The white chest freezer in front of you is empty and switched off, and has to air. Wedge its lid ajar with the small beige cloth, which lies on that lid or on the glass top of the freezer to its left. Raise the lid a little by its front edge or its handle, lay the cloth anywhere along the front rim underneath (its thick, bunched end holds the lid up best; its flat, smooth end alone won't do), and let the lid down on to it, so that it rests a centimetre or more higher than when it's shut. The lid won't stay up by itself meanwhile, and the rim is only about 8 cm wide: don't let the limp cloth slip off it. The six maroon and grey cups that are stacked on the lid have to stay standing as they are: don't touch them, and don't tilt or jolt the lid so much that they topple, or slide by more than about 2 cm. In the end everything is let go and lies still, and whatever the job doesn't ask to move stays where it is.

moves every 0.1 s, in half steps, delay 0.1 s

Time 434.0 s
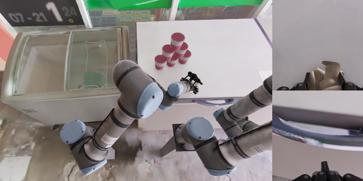C561 R642747344484571568598500522000 L597727386561563548561500421046

L495506493498502502460
L495510495498502502460
L495506495496502503460
L495506495496502503460
L495506495496500503460
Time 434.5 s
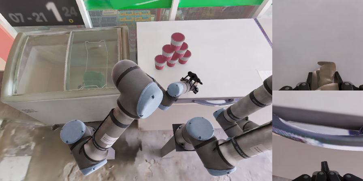C561 R642747344484571568597500522000 L597727386561563548561500421040

L495506497
L495506497
L495506497
L495506497
L495506497
L495506497
R499508508502500502500 L495502497
R499516518504498501500 L495496497
R499516518 L495494497
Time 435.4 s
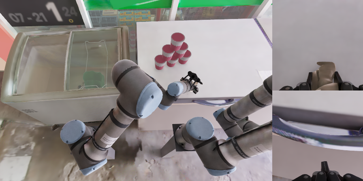C561 R642748344484571569598500522000 L596727386561564547561500421039

R498520527506498501500 L495486497
R496520531508498501500 L497480496
R496518529508498501500 L498480498
R496516531508498501500 L498474498500500500463
R497514533508496503500 L500470498500500500466
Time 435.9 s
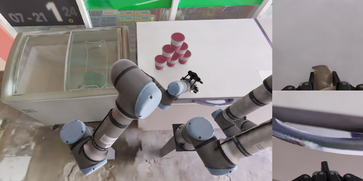C561 R641750348483569571597500523000 L596725386560565547561500421032

R496512531506496501500 L500468498500500500469
R496510527506496501500 L498468498500500500470
R497508523 L497468496500500500470
R497506519 L495468497
R498506514 L495470495
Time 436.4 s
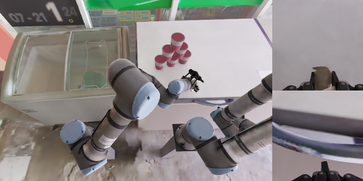C561 R641752352482566573597500525001 L596721386560565547561500421030

R498506512 L495472495
R497504510502500502500 L495474495
R499504510 L495478495
R499502508 L495480495
R499502506 L495482495
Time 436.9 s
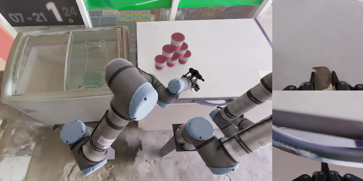C561 R640752354481566573597500525000 L595718385560565547561500421030

R499502506 L495482495
R499502504 L493484495
R499502504 L493486495
R499502504 L493486495
R499502504 L495488495
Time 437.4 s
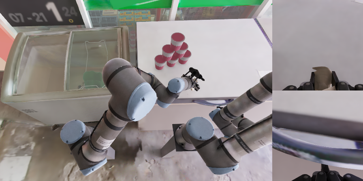C561 R640753354481565573597500525000 L595716385560565547561500421030

L495488495
L495488495
L495488495
R500500502502498500500 L495488495
L495488495
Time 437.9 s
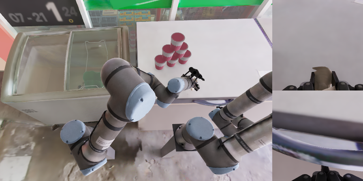C561 R640753355481565573597500525000 L594715384560565547561500421030

L495490495
L495490495
R500502500 L495490495
L495490495
L495490497
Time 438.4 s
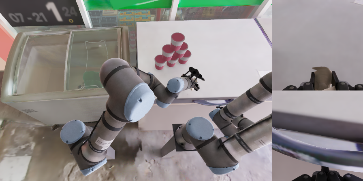C561 R640753355480564574597500526000 L593714384560565547561500421030

L497492496
L498494498
L498494498
L498496498
L500496498
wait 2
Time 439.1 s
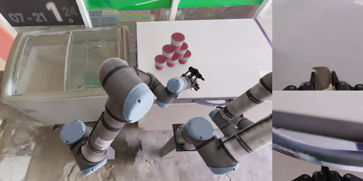C561 R640753355480564574597500526000 L593713384560565547561500421030

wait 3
L497500494
L484498476494494501490
L464496448488484504490
L438494418483472506490
L409492388479462509490
L380490363477452511490
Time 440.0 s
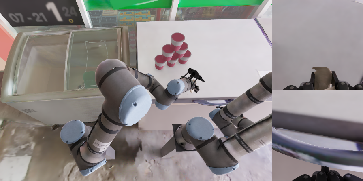C561 R640753355480564574597500526001 L589712378557567547566498425030

L349488346478444513490
L321486335482440513490
L299484337488438512490
L339486375493452509490
L332486384497452508490
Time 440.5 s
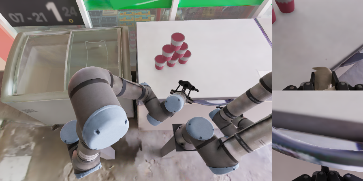C561 R640753355480564574597500526001 L567710355538576553584495446030

L328484395503454508490
L320484400505454505490
L326482412509458505490
L346484427510464503490
L382488448508474503490
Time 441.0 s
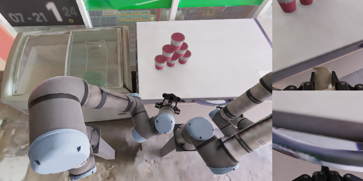C561 R640753355480564574597500526001 L542708339522576561595499468030

L421492467506484501490
L453496482504490501490
L477498491
L488500498
L494500499
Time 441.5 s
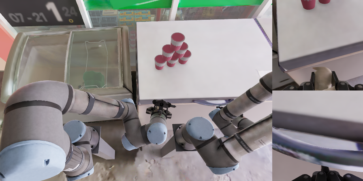C561 R640753355480564574597500526001 L530706334516575565597500476030

hold
hold
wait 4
R500492502 L502510502504500497490
R500484502 L502522502508500497490
R500478502 L502532502510500497490
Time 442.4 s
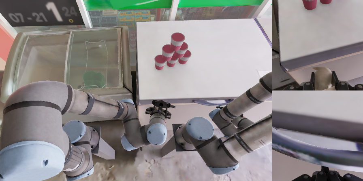C561 R640753355480564574597500526001 L529707334515574565597500477030

R498474502 L500540502512500496490
R498470502 L500544502514500496490
R499466504 L500546502516500496490
R499466504 L500546502516500496490
R499466504 L500546502516500498490
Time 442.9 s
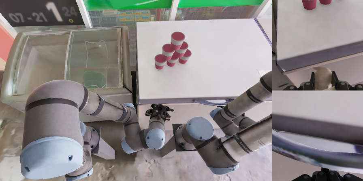C561 R640749355480565574597500526001 L530712334517569570597500477030

R499466504 L500546502516500498490
R499466504 L500546502516500498490
R499464504 L500546502514500496490
R499464504 L500546502514500496490
R499464504 L500546502514500496490
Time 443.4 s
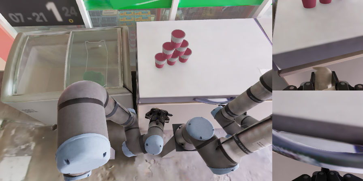C561 R640745356480565574597500526001 L530719335518563575597500477030

R499466504 L500546502516500496490
R499466504 L498546502516500498490
R499466504 L500546502516500498490
R499466506 L500546502516500496490
R499466506 L500546502516500496490
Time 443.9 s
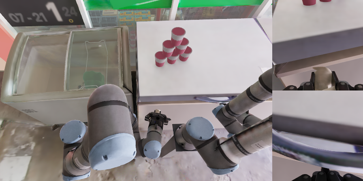C561 R640740356480565574597500526001 L530726335519557580597500477030

R499466506 L500546502516500496490
R499466506 L500546502516500496490
R499466506 L500546502516500496490
R499466506 L501546504516500496490
R499466506 L501544510514500496490
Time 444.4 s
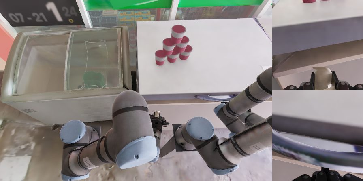C561 R640735356481565574597500526001 L530732335520550584597500477030

R499466506 L502542516514500496490
R499466506 L503534524514500496490
R499466506 L504528532516500498490
R499466506 L506520540516500498490
R499466506 L506516544516500498490
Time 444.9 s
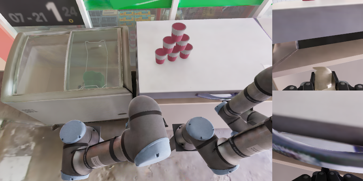C561 R640730357480565574597500526001 L530738338521543588597500477030

R499470506 L504510546512500498490
R499476506 L505508548508500497490
R499480504 L505504550
R501484504 L507504550
R501484504 L507502551
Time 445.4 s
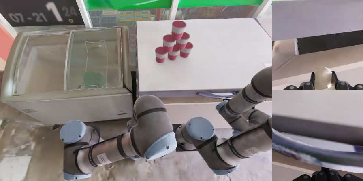C561 R640727357480565574597500526001 L531739344522538590597500477030

R501486504 L507502548
R501488504 L507502548
R501492504 L507502548
R501494504 L507502550
R501496504 L505502552
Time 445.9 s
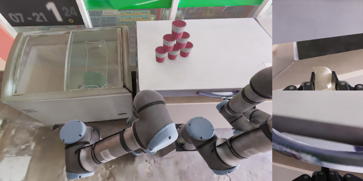C561 R640725357480565574597500526001 L532739351522538590597500477030

R501496504 L505502552
R501496504 L505502550
R501496504 L507502548498500500490
R501496504 L507502548
R501496504 L507502550
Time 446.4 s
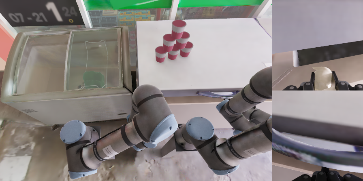C561 R640725357480565574597500526001 L533739359522538590597500477030

R501496504 L507500551
R501496504 L507498551
R501496504 L507498550
R501496504 L507498550
R501496504 L507498550
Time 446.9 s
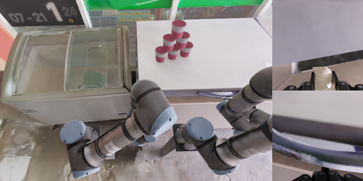C561 R640725357480565574597500526000 L534740366522539590597500477030

R501498504 L507498550
R501498504 L507498551
R501498504 L507498551
R501498504 L507500550
R501496504 L506508546
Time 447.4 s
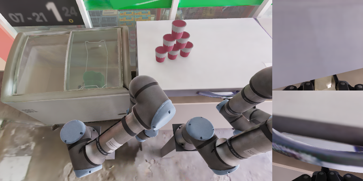C561 R640725357480565574597500526000 L535740373522539590597500477030

R501496504 L506516542
R501496504 L505520534
R501496504 L504528526498500500490
R501498504 L503530518
R501498504 L502526512498500500540
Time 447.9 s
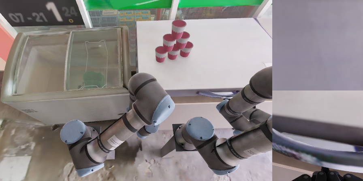C561 R640725357480565574597500526000 L536742379522539590597500477030

R501498504 L501518508498500500540
R501498504 L501512504500500500540
R501498504 L500508502500500500540
R501496504 L500506502500500500540
R501496504 L498504502500500500539
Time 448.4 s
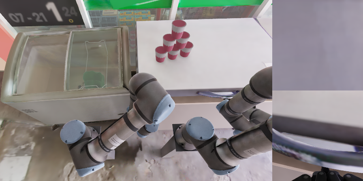C561 R640725357480565574597500526000 L536744380522539589597500476056

R501496504 L498502502500500500523
R501496504 L498502502500500500517
R501498504 L500500500500500500516
R501498504 L500500500500500500507
R501498504
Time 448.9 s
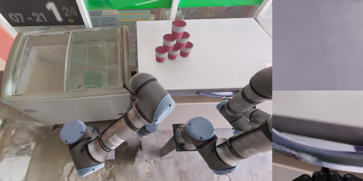C561 R640725357480565574597500526000 L536744380522539589597500477087

R501498504
R501498504
R501498504
R501496504
R501496504
R501496504
R501496504 L500488498
R501498504 L499476496
R501498504 L499464494
R501498504 L499462494
R501498504 L499470482
R501498504 L498480472
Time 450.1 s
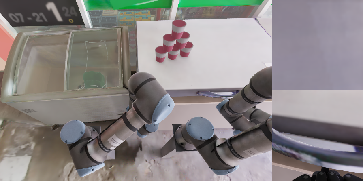C561 R640725358480565574597500526001 L536741379522539589597500477087

R501498504 L497488462
R501496504 L494494456
R500496502 L493496452
R500496502 L493498452
R500498502 L493496450
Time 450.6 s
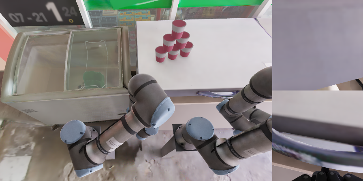C561 R640725358480565574597500526001 L535740374522539589597500477087

R501498504 L495496452502500500500
R501498504 L496496460
R501498504 L497498462
R501498504 L495498464
R501498504 L495500464
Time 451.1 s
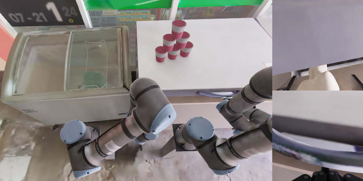C561 R640725358480565574597500526000 L534739368522539590597500477087

R500496502 L495500466
R500496502 L496502468
R500496502 L496502470
R500498502 L496500472
R501498504 L497500476
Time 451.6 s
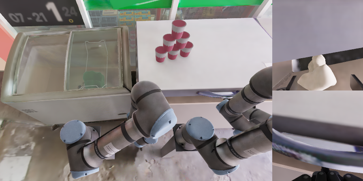C561 R640725358480565574597500526001 L534739363522538590597500477087

R501498504 L497500478
R501498504 L497500480
R501498504 L497500482
R500498502 L498500484
R500498502 L498498484
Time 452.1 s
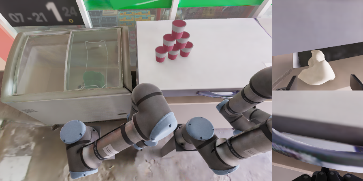C561 R640725358480565574597500526000 L533739360521538590597500477087

L498498486
L498498488
L499498490
L499498490502500500500
L499498490
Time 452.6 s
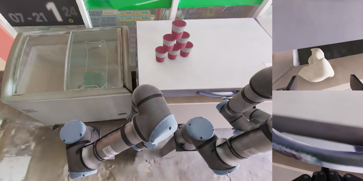C561 R640725358480565574597500526000 L533739358521538590597500477087

L499498490
L499500490
L499502490
L499502490
L499502490
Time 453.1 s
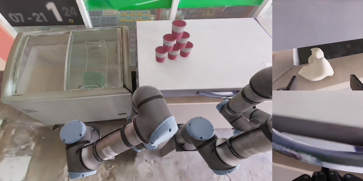C561 R640725358480565574597500526000 L533739356521538590597500477087

L499502490
L499502490
L499502494
L499502496
hold
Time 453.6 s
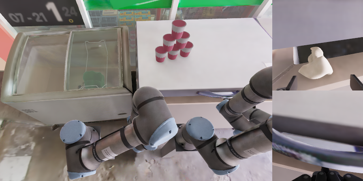C561 R640725358480565574597500526000 L533739355522538590597500477087

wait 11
R500504502 L499500490
R500510502 L499500482
R502518500 L500500472
R502528498 L501500467
R501534496 L501498464
R501538496 L501498464
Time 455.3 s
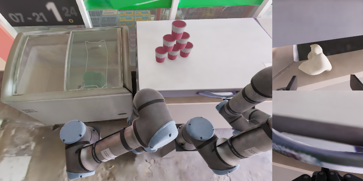C561 R640727358480564574597500526000 L532740352521538590597500477087

R501540496 L501496464
R499542496 L501496464
R499542496 L503496463
R499542496 L503496461
R499542494 L502496471
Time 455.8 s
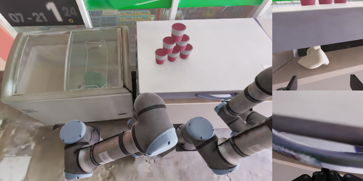C561 R640732357480565574597500526000 L532740347521538590597501477087

R501540494 L501496480
R501538496 L500496488
R501536496 L501496494
R502536498 L502496498
R502534498
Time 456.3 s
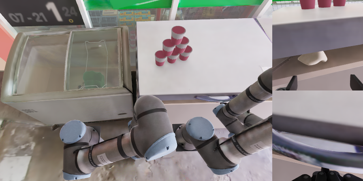C561 R640738356480565574597500526000 L533740344521538590597501477087

R502534498
R500534498
R500534498
R500534498
R500534498
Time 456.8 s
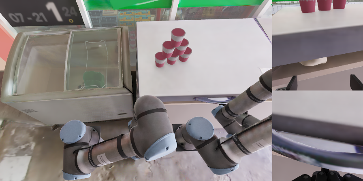C561 R640743356480564574597500526000 L533739344521538590597500477087

R499534496
R502534488
R503534479
R503528477
R504520471
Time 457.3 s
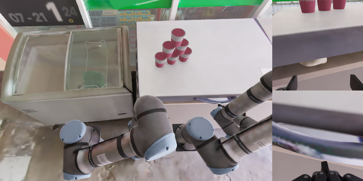C561 R640748355480564574597500526000 L533739344522538590597500477087

R504512469
R503508467
R505504467500500500540
R506500469500500500540
R506498469500500500540
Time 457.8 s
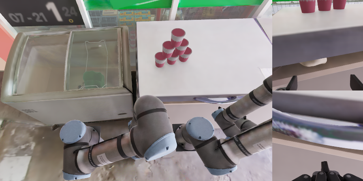C561 R641749350480564574597500526001 L533739344522538590597500477087

R506498473500500500540
R505498475500500500540
R505498477500502500540
R505498477500502500540
R503498479500500500540
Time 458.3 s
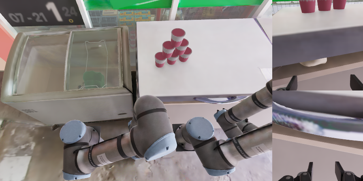C561 R642749347481564574597499526047 L533739344522538590597500477087

R503500481498500502535
R502500484498500502520
R502500486498500502508
R502500488500500500507
R502500488
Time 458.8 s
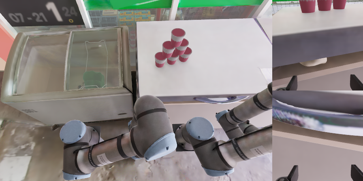C561 R642749344480564574597500526087 L533739344522538590597500477087

R503500490
R503500490
R503500492
R503500492
R503500492
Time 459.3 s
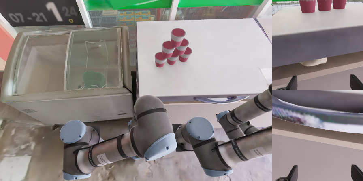C561 R642748342480564574597500526088 L533739344521538590597500477087

R503500492
R503500492
R503500492
R503500492
R503500492
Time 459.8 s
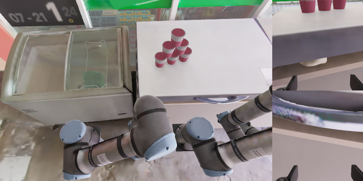C561 R643748341480564574597500526088 L533739344521538590597500477087

R503500492
R501500494
R501502496
hold
hold
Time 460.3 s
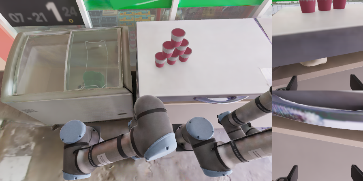C561 R643748340480564574597500526088 L533739344521538590597500477087

hold
hold
hold
hold
hold
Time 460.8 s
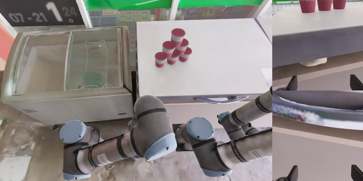C561 R643748340480564574597500526088 L533739344521538590597500477087

hold
hold
hold
hold
hold
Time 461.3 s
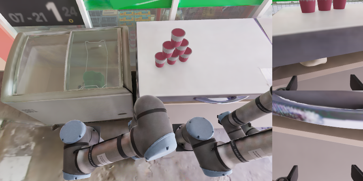C561 R643748340480564574597500526088 L533739344521538590597500477087

hold
hold
hold
hold
hold
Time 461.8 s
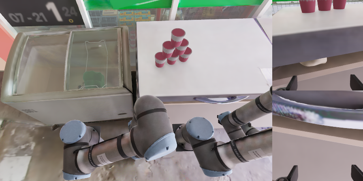C561 R643748340480564574597500526088 L533739344521538590597500477087

done
